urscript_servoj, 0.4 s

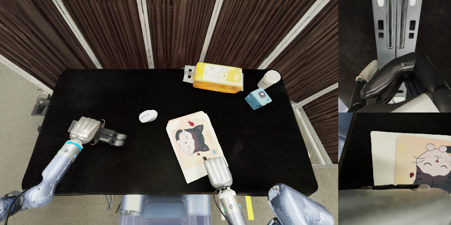R joints 48 -107 -28 -109 -43 115 -52, 284 -190 67, 14 21 -97, 91 37 21, 0, tips -11 101 102, -31 107 136, -31 78 86, -48 80 77, -59 82 57. L joints -34 -71 -14 -98 45 48 52, 413 316 88, -3 -17 -98, 97 -22 1, 59, tips 9 89 124, 27 141 142, 27 84 83, 38 88 64, 54 84 55. Camera 266 -18 749, 37 1 -93, 2 -100 0
servoj([0.8312, -1.8615, -0.4967, -1.9042, -0.7544, 2.0087, -0.9102]) # right
rq_move(255) # right
set_thumb([-0.011, 0.101, 0.102]) # right
set_index([-0.031, 0.107, 0.136]) # right
set_middle([-0.031, 0.078, 0.086]) # right
set_ring([-0.048, 0.080, 0.077]) # right
set_little([-0.059, 0.082, 0.057]) # right
servoj([-0.5901, -1.2335, -0.2454, -1.7179, 0.7770, 0.8393, 0.9030]) # left
rq_move(107) # left
set_thumb([0.009, 0.089, 0.124]) # left
set_index([0.027, 0.141, 0.142]) # left
set_middle([0.027, 0.084, 0.083]) # left
set_ring([0.038, 0.088, 0.064]) # left
set_little([0.054, 0.084, 0.055]) # left

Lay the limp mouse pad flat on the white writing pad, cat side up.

servoj([0.7800, -1.8606, -0.4664, -1.8366, -0.7335, 1.8550, -0.9209]) # right
set_thumb([-0.012, 0.101, 0.103]) # right
rq_move(150) # left
set_thumb([0.009, 0.088, 0.124]) # left
set_index([0.027, 0.140, 0.142]) # left
